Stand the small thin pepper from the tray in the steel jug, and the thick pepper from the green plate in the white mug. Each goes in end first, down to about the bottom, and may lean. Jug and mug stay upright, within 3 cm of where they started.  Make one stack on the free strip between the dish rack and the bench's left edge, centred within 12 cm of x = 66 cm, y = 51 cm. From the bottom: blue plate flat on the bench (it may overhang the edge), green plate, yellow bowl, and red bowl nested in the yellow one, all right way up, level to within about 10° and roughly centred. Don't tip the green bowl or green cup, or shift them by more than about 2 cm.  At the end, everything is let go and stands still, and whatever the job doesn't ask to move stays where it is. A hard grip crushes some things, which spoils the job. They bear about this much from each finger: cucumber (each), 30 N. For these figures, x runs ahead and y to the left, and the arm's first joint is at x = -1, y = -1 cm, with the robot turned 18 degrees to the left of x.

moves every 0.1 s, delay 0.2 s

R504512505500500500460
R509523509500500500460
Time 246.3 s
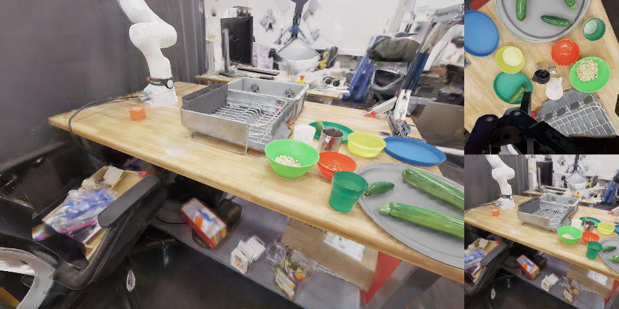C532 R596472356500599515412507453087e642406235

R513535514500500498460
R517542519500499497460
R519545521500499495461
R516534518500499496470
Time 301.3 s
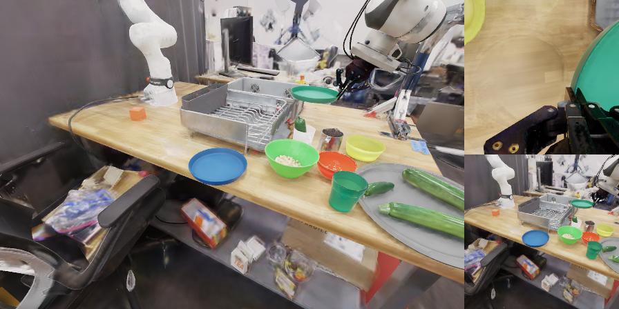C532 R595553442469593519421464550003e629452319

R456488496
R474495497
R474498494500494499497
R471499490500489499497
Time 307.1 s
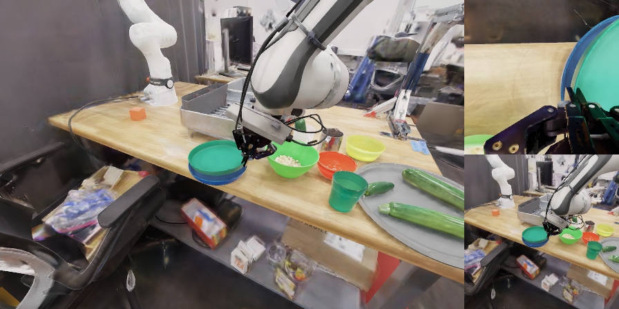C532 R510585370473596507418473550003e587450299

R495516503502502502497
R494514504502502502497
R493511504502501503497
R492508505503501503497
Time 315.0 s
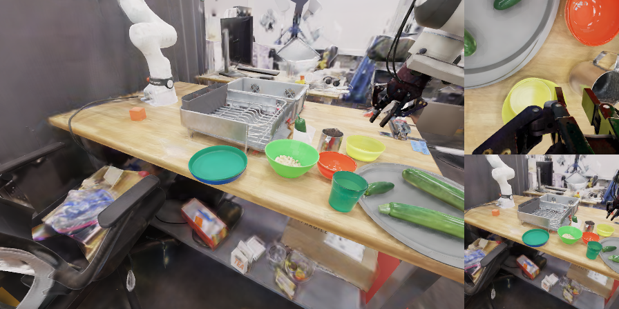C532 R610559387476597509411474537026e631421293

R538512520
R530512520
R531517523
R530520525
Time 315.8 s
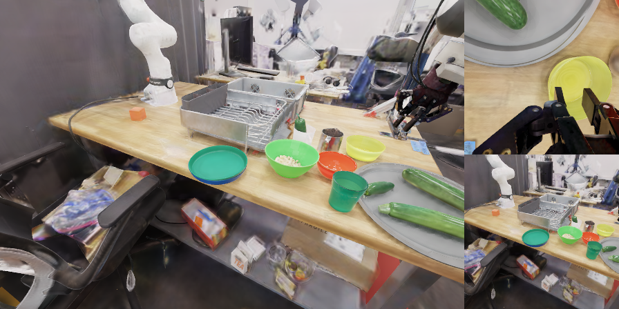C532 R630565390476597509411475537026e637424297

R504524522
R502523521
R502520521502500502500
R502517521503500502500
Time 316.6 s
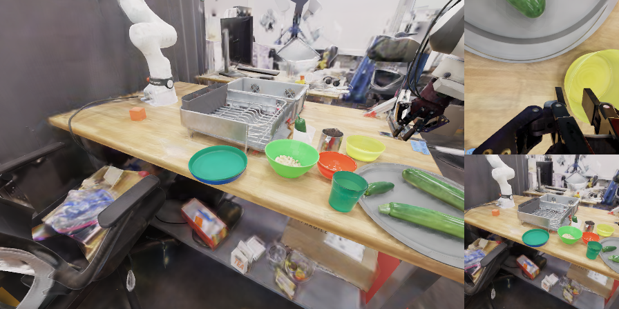C532 R633573392475597507411475537026e639430304

R499512520504500501500
R500509520505500501500
R500508520505500501500
R500507519505500501500
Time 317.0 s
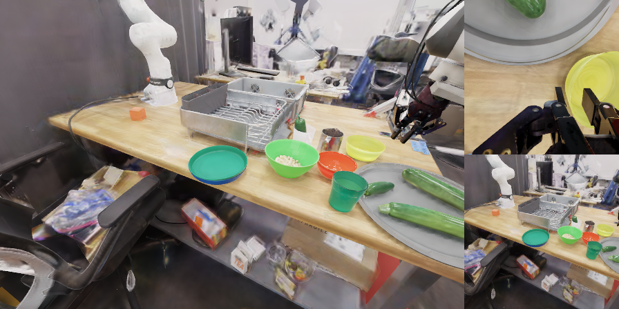C532 R633575392475597506411475537026e639431305

R501507519505500501500
R501507516504500501500
R502506511
R501503506
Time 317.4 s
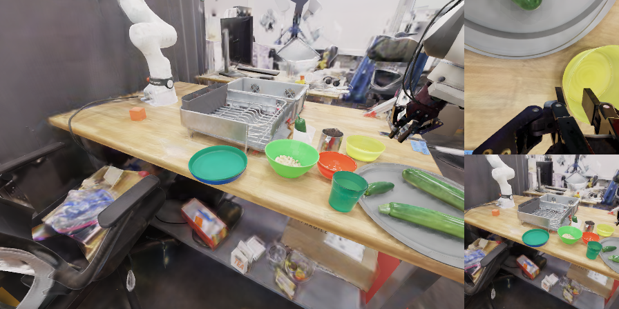C532 R632576395474596509411473536026e640432306

R500501502
R499498500
R499497499
R499497498
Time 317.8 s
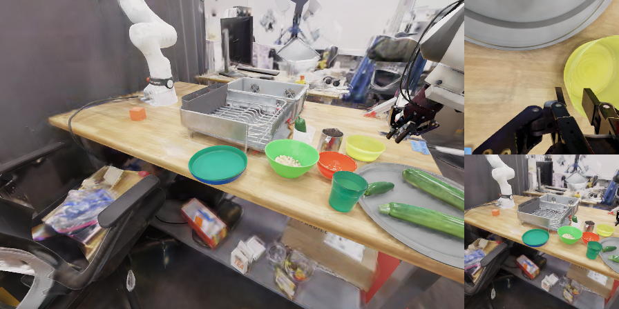C532 R633578397474596510411472536026e641434307

R500498497
R500498497
R500498497
R500498497
R500498497
R500498497
R500498497
R500498497
R500498497
R500498498
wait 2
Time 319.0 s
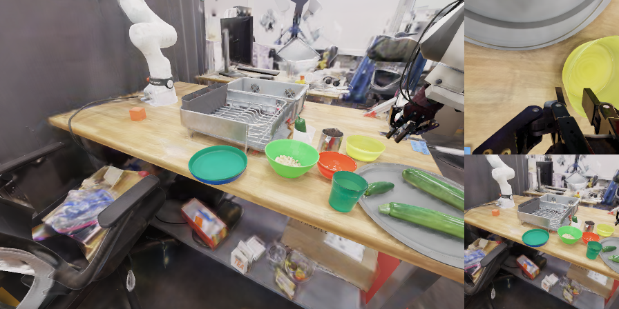C532 R633577397474596510411472536026e641434307

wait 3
R497512503
R494523505
R492533506
R490540508
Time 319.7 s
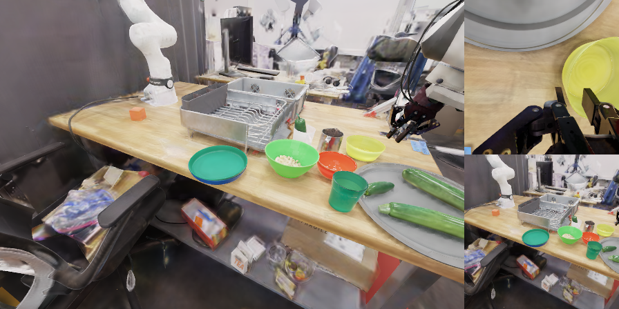C532 R632577396474596510411472536026e641434308

R491537510
R493531512
R496521512
R498513513
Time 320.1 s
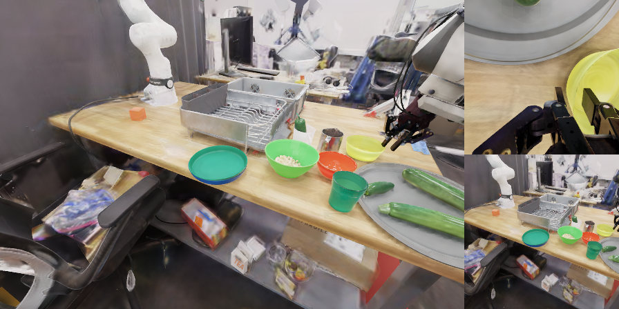C532 R630586395474596509411473537026e640438310

R499509512
R499507512
R499507510
R499508510
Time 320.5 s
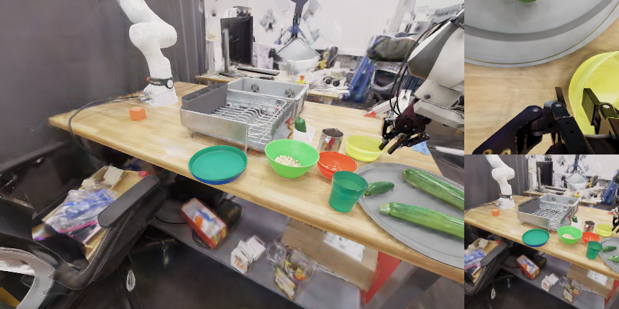C532 R630587396474596509411473537026e640440312

R499508508501500500474
R499507506500500500474
R499504504500500500478
R500501502500500500487
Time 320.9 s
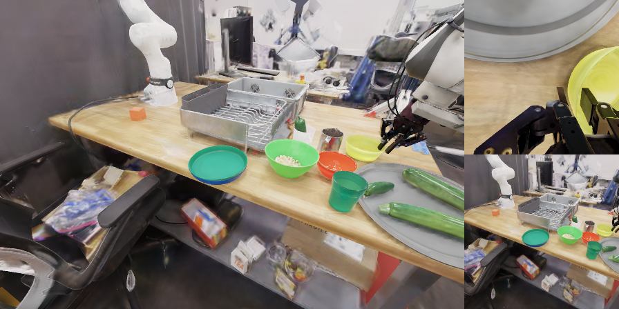C532 R630589398474596510411472536013e640441313

hold
hold
hold
hold
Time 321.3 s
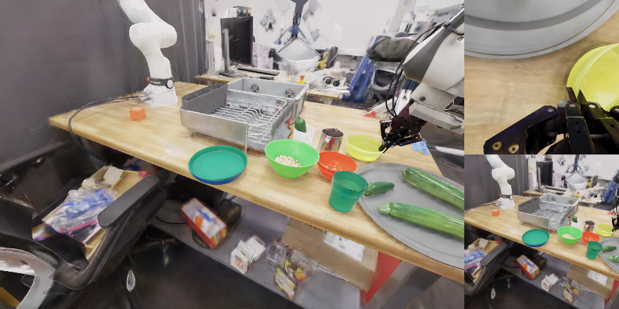C532 R630589399474596510411472536003e640442313

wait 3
R500490495
R500482491
R500467485
R500454479
R499450475
R498451473
R498464475
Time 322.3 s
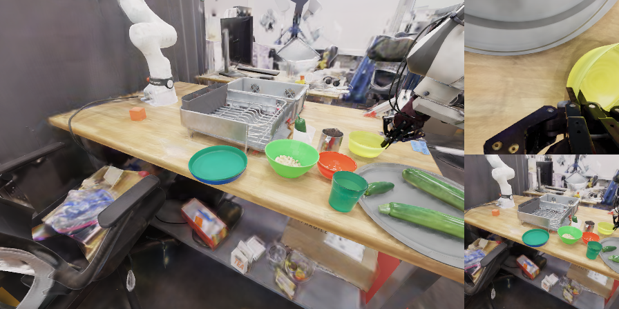C532 R630582398474596512411472535003e640437310

R499477478497501500497
R500488482496501500497
R500494485496501500497
R500495487496501500497
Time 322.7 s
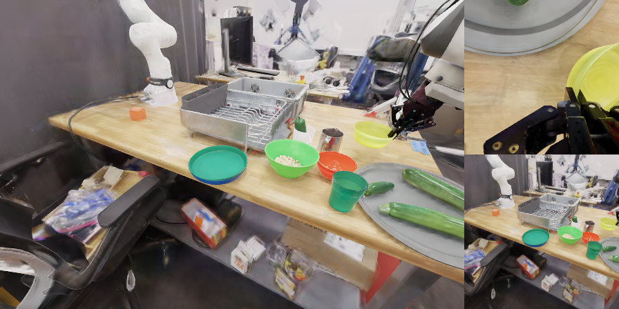C532 R629574395474596513410471534003e639431305

R499494489497501500497
R499493491
R500494494
R500496496
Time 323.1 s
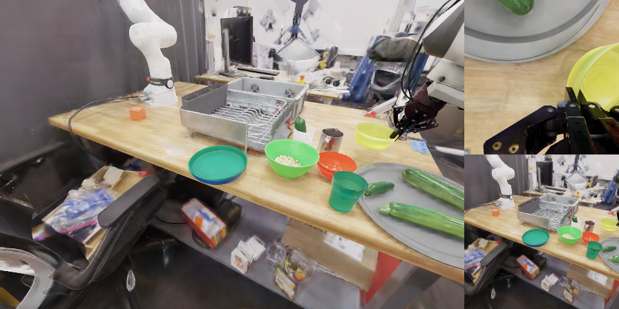C532 R629574393474596511411472536003e639430304

R501498498
hold
hold
R500502501
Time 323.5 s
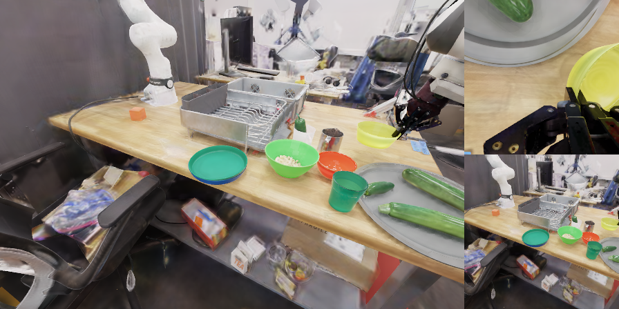C532 R629572391474596510411472536003e639429302

R500502502
R500502502
R500502502
R500502502
R500502502
R500502502
R500502502
R500502502
R500502502
R500502502
R500501502
R500501502
R500500503
R500500503
R500500502
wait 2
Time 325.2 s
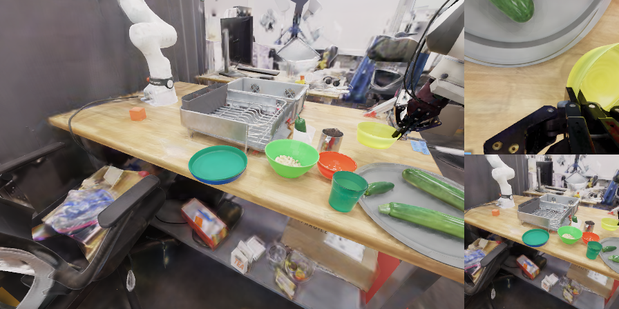C532 R629573392474596510411472536003e638428302

hold
R497491492
R495482483
R482468470
R470455457
R460454454
R456457456
R457464459
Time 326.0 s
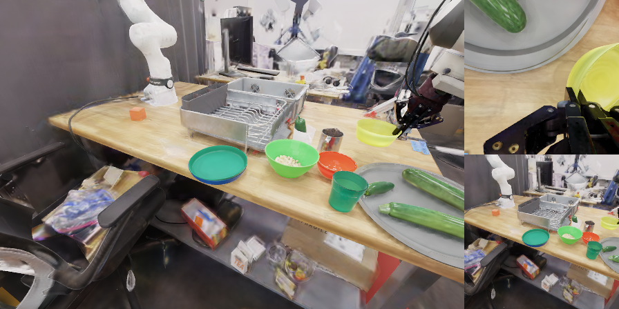C532 R623566387474596510411472535003e636424297

R471475468
R472480472
R471483476
R465483477
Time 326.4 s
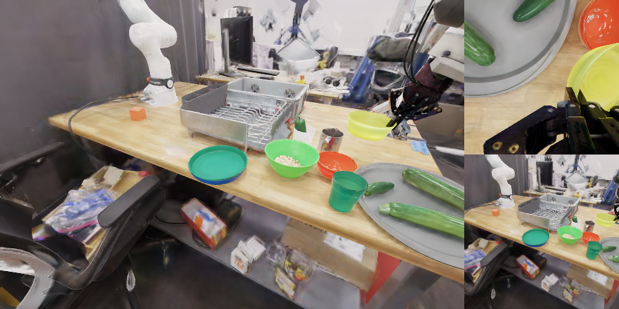C532 R610558379473596509411472534003e632417288

R471485480
R468485481
R467485482
R463485482
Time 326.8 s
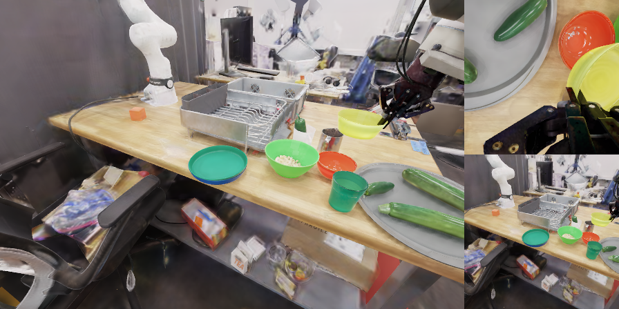C532 R599555375473596509410472535003e629416284

R470487484
R468488484
R467488485
R462488485501502498497
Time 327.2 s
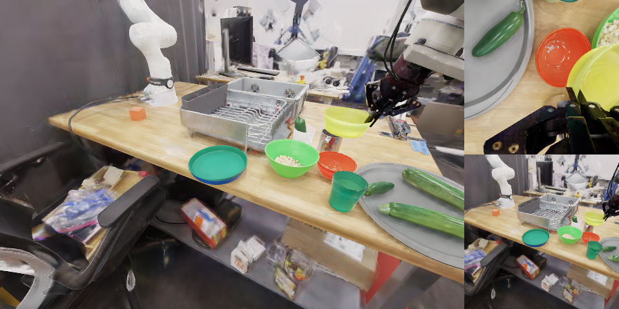C532 R587553372474596509410472535003e627415282

R470489487
R467490489
R464490492
R459490493
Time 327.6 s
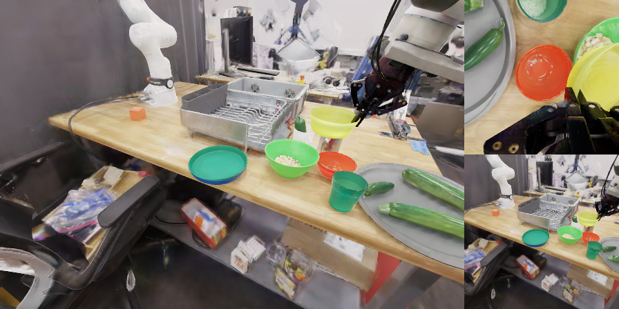C532 R576551369475596508410474535003e624414280

R466492495
R463495496
R462498498
R457500499
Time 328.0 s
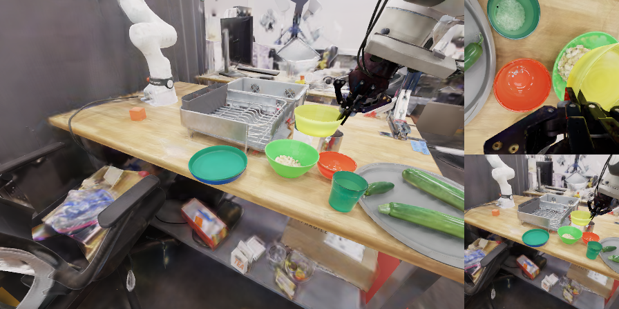C532 R565549366475597509410474535003e621415279

R464502500
R461504502
R460506504
R455506505
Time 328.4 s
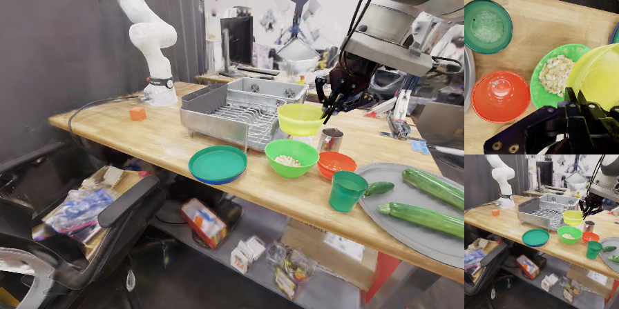C532 R553548365475597509410474535003e617416280

R463506506
R462509508
R462511510
R458513511
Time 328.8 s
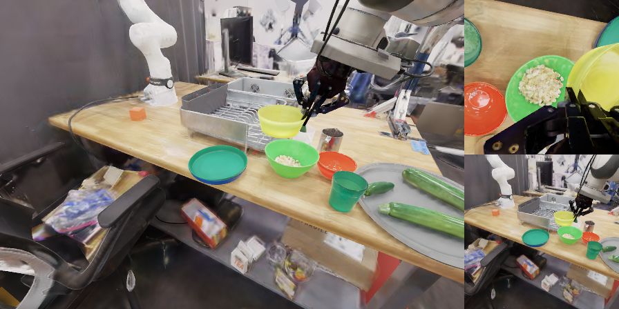C532 R541550365475596509410474535003e612419283

R465511510
R464514511
R463517514
R460520516
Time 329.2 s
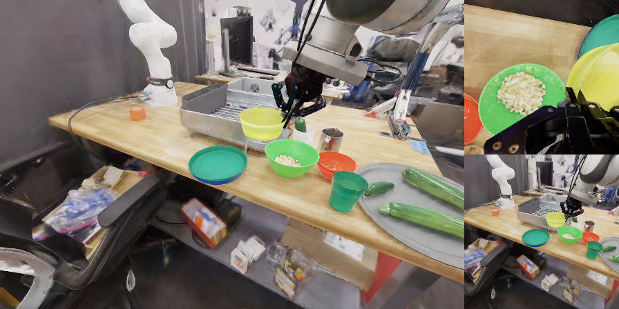C532 R530553367475596509410473535003e606424287

R467517513
R467521514
R467524515
R464527517
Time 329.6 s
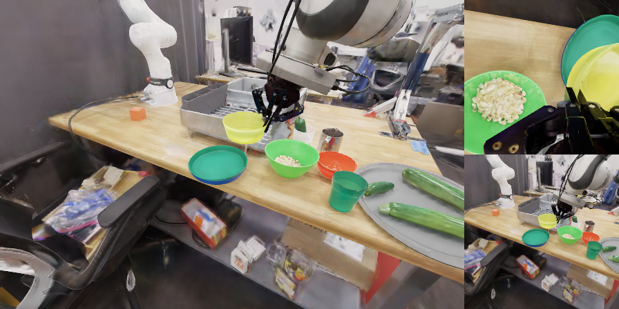C532 R519558370474596510410472535003e600431291

R471524514499502498497
R473529514499502498497
R475533514
R476535514
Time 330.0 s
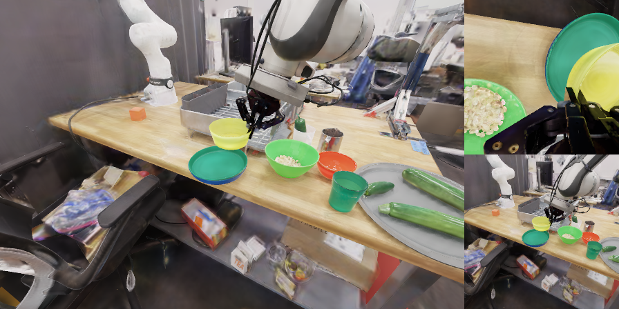C532 R510565373474596511411472535003e594439295

R480531513
R485529510
R490525507
R494522504
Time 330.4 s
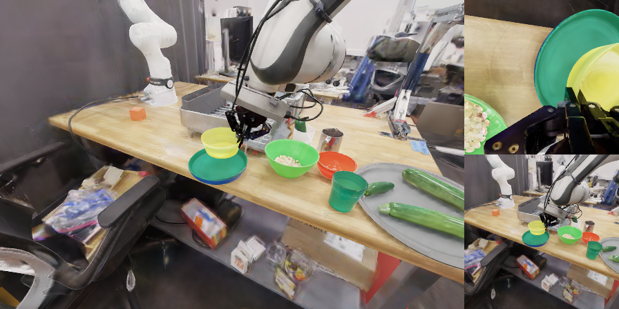C532 R504574376475596511411472536003e589448299

R496519503
R497515502
R497510502
R498508502
